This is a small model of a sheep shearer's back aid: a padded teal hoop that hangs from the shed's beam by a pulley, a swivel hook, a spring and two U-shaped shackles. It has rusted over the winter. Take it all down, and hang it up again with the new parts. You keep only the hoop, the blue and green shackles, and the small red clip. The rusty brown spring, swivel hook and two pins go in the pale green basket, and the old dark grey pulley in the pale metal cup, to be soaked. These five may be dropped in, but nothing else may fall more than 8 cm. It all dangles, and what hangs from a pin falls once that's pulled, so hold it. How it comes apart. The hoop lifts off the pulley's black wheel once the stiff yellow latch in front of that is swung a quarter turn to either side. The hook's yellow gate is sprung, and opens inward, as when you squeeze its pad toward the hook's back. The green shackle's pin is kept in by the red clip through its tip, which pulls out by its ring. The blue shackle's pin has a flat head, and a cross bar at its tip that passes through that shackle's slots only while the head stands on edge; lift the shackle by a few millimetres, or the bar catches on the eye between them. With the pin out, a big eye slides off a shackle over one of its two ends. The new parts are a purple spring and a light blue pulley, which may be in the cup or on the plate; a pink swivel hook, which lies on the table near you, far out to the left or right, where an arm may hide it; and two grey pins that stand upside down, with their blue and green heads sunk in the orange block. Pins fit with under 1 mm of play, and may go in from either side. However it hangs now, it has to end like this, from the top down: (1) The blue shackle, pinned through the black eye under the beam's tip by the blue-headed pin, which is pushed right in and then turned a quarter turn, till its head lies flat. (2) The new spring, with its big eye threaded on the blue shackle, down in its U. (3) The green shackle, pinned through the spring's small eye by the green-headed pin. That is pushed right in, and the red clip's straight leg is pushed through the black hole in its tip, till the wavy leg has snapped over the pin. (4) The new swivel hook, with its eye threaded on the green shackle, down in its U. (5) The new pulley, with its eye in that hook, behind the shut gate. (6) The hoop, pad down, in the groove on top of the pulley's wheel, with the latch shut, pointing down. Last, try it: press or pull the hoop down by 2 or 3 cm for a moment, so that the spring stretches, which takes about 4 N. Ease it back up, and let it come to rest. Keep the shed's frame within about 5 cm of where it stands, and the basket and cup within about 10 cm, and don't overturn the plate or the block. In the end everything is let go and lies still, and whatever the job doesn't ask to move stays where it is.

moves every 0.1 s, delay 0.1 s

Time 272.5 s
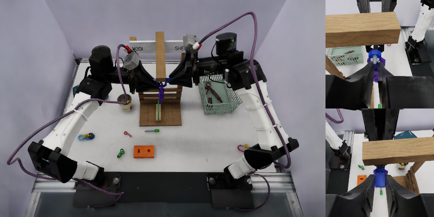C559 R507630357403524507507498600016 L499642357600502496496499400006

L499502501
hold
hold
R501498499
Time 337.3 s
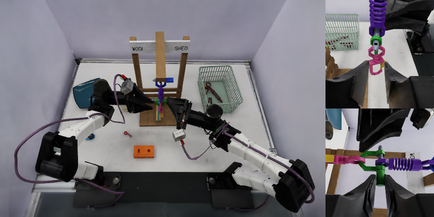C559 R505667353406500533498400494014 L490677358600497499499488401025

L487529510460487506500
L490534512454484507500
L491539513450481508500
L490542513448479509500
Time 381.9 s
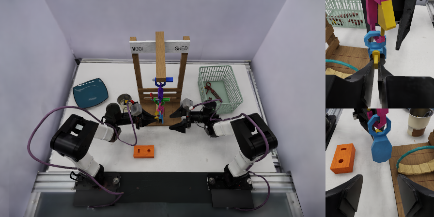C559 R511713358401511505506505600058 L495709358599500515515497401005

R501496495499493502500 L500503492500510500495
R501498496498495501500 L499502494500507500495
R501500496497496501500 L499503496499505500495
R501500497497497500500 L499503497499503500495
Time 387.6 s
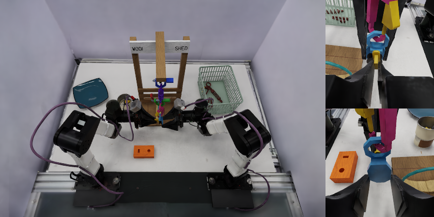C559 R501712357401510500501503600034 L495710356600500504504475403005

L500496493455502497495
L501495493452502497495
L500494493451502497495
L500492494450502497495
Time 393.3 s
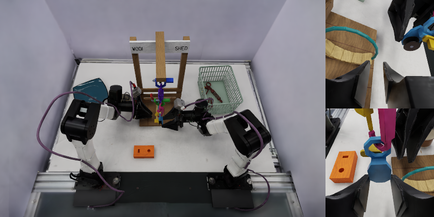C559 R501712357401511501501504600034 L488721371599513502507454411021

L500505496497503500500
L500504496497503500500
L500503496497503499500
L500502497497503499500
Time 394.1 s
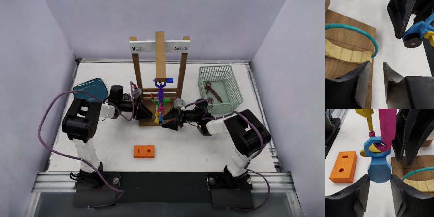C559 R501712357401510501501503600034 L488723370599513498505452412021

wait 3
L501500501
L501501502
L503502503501499501500
L505502504
L508503504
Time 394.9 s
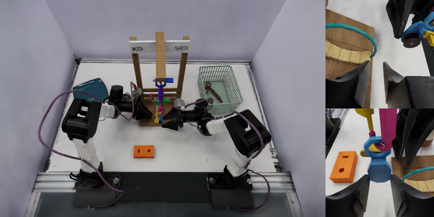C559 R501712357401510500501504600034 L488723370599512498504452413021

L510504504
L513504504
L515503503
L516503504
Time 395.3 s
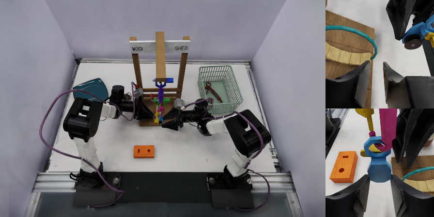C559 R501712357401510500501504600034 L491723370599512497503452413021

L516503504501498502500
L515504504501497502500
L514504504501497502500
L512504505501497502500
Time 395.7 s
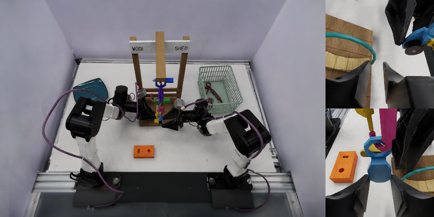C559 R501712357401510500501504600034 L494724369599513495502452413021

L511504505501497501500
L509503506501497501500
L508502506501497501500
L506501506502497501500
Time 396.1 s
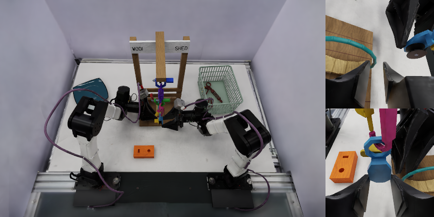C559 R501712357401510500501504600034 L496725369599513495502451413021

L506501505502497501500
L505501505502497501500
L505501504501497501500
L504502504501497501500
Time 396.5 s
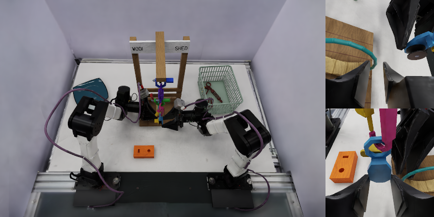C559 R501712357401510500501504600034 L496724369599513495502452413021

L504502504501497501500
L504502504501497501500
L502502502
L501502501
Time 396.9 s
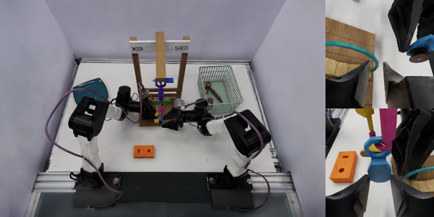C559 R501712357401510500501504600034 L497724370599513498504453412021

hold
L499502499
L499502498
L499502497
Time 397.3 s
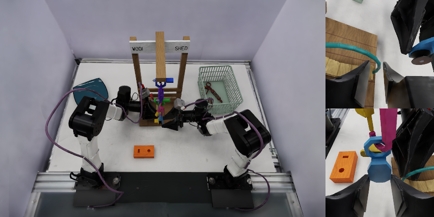C559 R501712357401510500501503600034 L498724371599514499506453412021

L499502497
L499501497
L499501497
L499501497
L499501498
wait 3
L500500499500501500478
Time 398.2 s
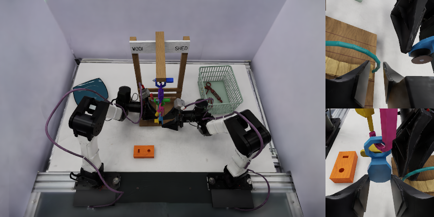C559 R501712357401510500501503600034 L497725371599514499506453412021

L500500499500501500478
L500500499500501500486
L500501500499500501494
L500501500499500501494
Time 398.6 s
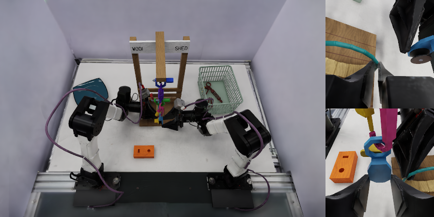C559 R501712357401510500501503600034 L498725371599513498505453412006

L500501500499500501494
hold
hold
hold
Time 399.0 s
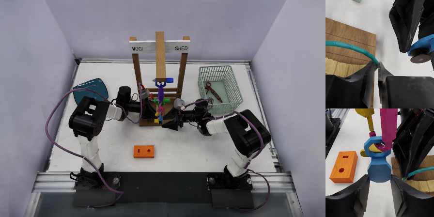C559 R501712357401510500501503600034 L497725370599513498504454411006

hold
L500500500
L499499499
L498495498
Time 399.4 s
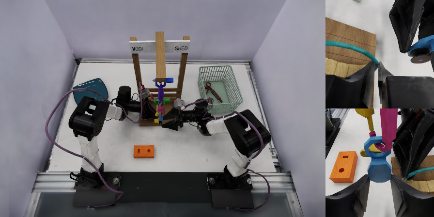C559 R501712357401510500501503600034 L497725370599514497504454412006

L497492496
L493488491
L489483487
L486481479503499498495
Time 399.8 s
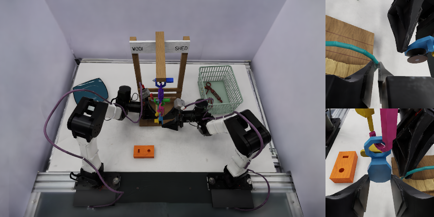C559 R501712357401510500501503600034 L496724368599516497506449414006

L485479475505498497495
L487480469507498496495
L490481468508497496495
L495482470510497496495
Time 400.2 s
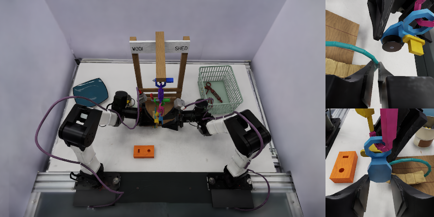C559 R501712357401510500501503600034 L492722355599517497507445417006

L501483472511498496495
L505484478511498495495
L509486481510499495495
L510487491510499495495
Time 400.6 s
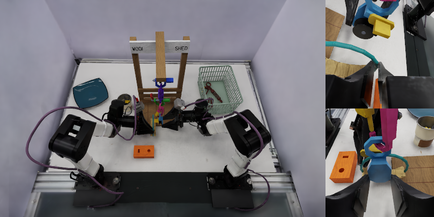C559 R501712357401510500501503600034 L492721346599517499508445417006

L511486500510499495495
L510485505511499495495
L508485506510499495495
L506486506510500495495
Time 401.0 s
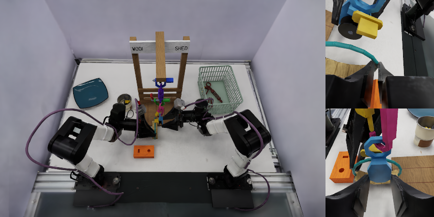C559 R501712357401510500501503600034 L494721343599517499509446416006

L504487506509500495495
L504487506509500495495
L503487506509500495495
L503488506510500496495
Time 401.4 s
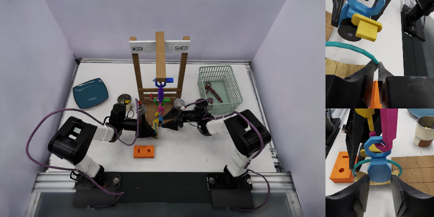C559 R501712357401510500501503600034 L495720343599516500509446416006

L503489505509500496495
L503490504508500496495
L502491504507500497495
L501493503506500498495
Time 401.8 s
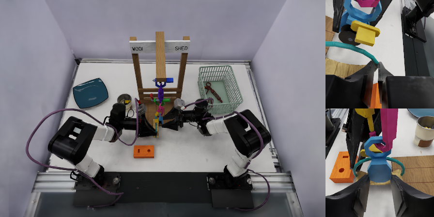C559 R501712357401510500501503600034 L495718344599514500508450414006

L500496501503500499495
L500498501
hold
hold
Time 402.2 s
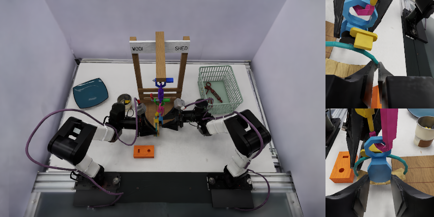C559 R501712357401510500501503600034 L495717345599513501507452412006

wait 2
L501500500
L502500500
L504499500
L506498501
L507497501
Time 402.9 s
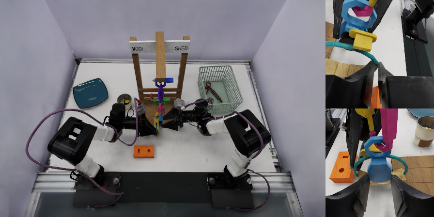C559 R501712357401510500501503600034 L496717345599513501507452412006

L507496503
L507495504
L508494505
L510493506
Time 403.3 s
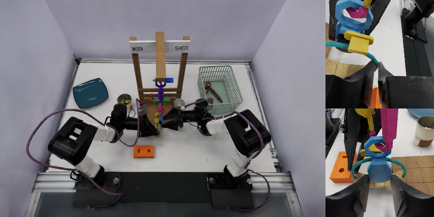C559 R501712357401510500501503600034 L497718344599514500507452412006

L511493506
L510493507
L510493507
L510493506
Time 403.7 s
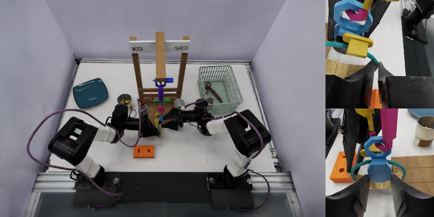C559 R501712357401510500501504600034 L498718344599514501508452413006

L509493506502501498495
L509495505502501498495
L508497505502502498495
L508499504502502498495
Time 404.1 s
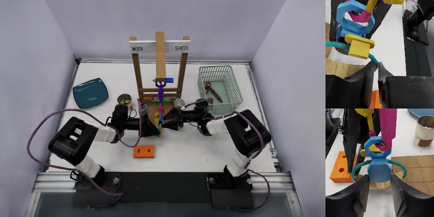C559 R501712357401510501501504600034 L499718345599514503509452413006

L507501503
L507501502
L506501501
L506501500
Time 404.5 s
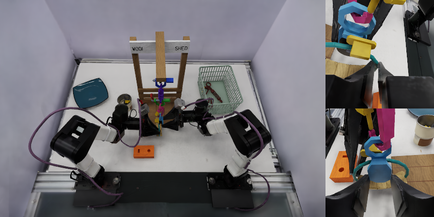C559 R502712357401511501501504600034 L499718345599513503509454412006

L505501500
L505501500
L505501499
L505501499
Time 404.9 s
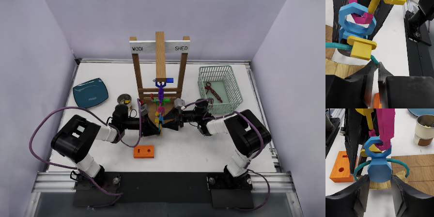C559 R502713357401511501502504600034 L499718346599513503509454412006

L505500499
L505500499
L505500499
L504500499
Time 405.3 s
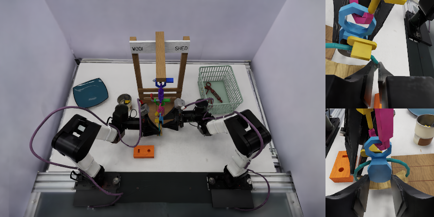C559 R502713357401511501502504600034 L499718346599512503508454411006

L504500499
L504500499
L504500499
L504500499
L504500498
L504500498
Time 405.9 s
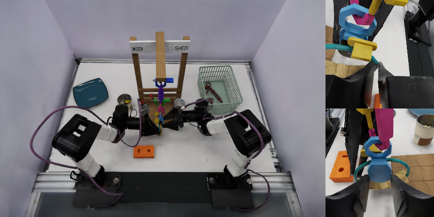C559 R502713357401511501502504600034 L499718346599512503508454412006

L504500498
L503500498
L503500499
L501500499
L498500499500501500495
L494499499
L491499498
L491499498
L491499499500500500495
L492499500
L493500501
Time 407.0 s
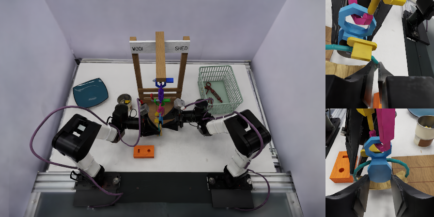C559 R501712357401511501501504600034 L499718345599512501506454412006

L493500501
L493500501
L493500500
R502501501 L495501499
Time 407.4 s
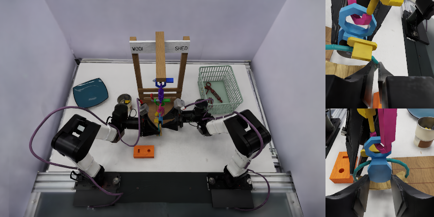C559 R501712357400510500500503600034 L499717345599512501506454411006

R502502502 L496502499
R503503503 L497503499
R503503504 L498502500
R503503504
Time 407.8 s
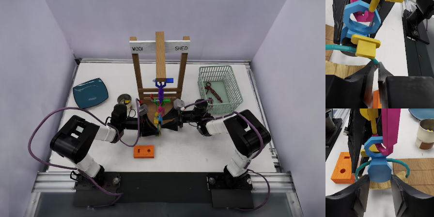C559 R501711356400510499499502600034 L498718345599512501507454412006

R502503503
R502503502
R502503502
R501503502 L500499499
R501502502 L500498498499500500495
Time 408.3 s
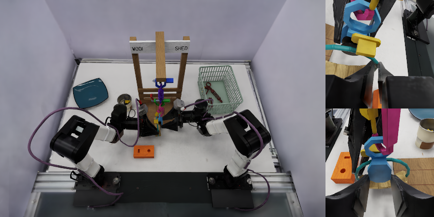C559 R501712356400510499499503600034 L497718345599512501507454412006

R501502502 L501495498
R501501502 L502493499
R501501502 L504492499
R501500502 L505493500500499500495
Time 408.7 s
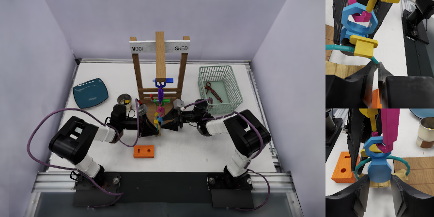C559 R501712356401510499499504600034 L497717344599512501507454411006

R501500502 L508495501
L510496502
L512497502
L512497503
